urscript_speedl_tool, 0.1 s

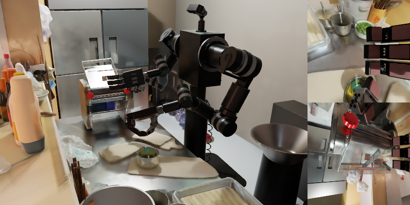R -212 564 1885, -48 88 2, -87 -47 16, 91, tips -30 88 165, 10 185 207, 6 212 184, 7 229 152. L -60 705 1380, -28 83 49, 70 -17 69, 4, tips -17 -101 154, -33 -103 125, -38 -120 100, -36 -137 74. Camera 922, 0 34 94, 100 0 0

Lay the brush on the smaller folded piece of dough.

speedl(in_tool([0.000, 0.000, 0.000, 0.00, 0.00, 0.00]), a=5) # right
rq_move(56) # right
set_thumb([0.000, 0.000, 0.000]) # right
set_index([0.000, 0.000, 0.000]) # right
set_middle([0.000, 0.000, 0.000]) # right
set_ring([0.000, 0.000, 0.000]) # right
speedl(in_tool([0.000, 0.000, 0.000, 0.00, 0.00, 0.00]), a=5) # left
rq_move(173) # left
set_thumb([-0.014, 0.004, 0.006]) # left
set_index([-0.014, -0.233, 0.198]) # left
set_middle([-0.017, -0.265, 0.212]) # left
set_ring([-0.026, -0.267, 0.202]) # left
